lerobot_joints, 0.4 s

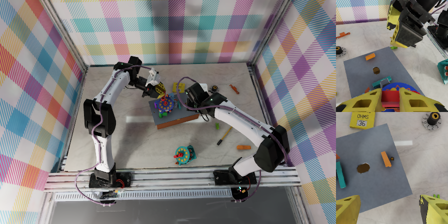R joints 39 85 72 -49 23 35, 319 -134 183, 58 -4 -81, -5 -100 2, 62. L joints -17 117 109 -70 66 77, 361 38 232, -20 -90 -40, -98 20 2, 16. Camera -162 21 959, 49 -1 -87, -2 -100 -1
{"right_j1.pos": 39.0, "right_j2.pos": 84.8, "right_j3.pos": 71.9, "right_j4.pos": -48.7, "right_j5.pos": 23.2, "right_j6.pos": 35.4, "right_grip.pos": 62, "left_j1.pos": -16.7, "left_j2.pos": 117.4, "left_j3.pos": 109.1, "left_j4.pos": -70.3, "left_j5.pos": 66.4, "left_j6.pos": 76.9, "left_grip.pos": 16}

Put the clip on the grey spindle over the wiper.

{"right_j1.pos": 35.9, "right_j2.pos": 69.7, "right_j3.pos": 51.1, "right_j4.pos": -36.5, "right_j5.pos": 24.5, "right_j6.pos": 32.0, "right_grip.pos": 36, "left_j1.pos": -18.1, "left_j2.pos": 117.3, "left_j3.pos": 107.6, "left_j4.pos": -64.0, "left_j5.pos": 65.4, "left_j6.pos": 73.1, "left_grip.pos": 0}
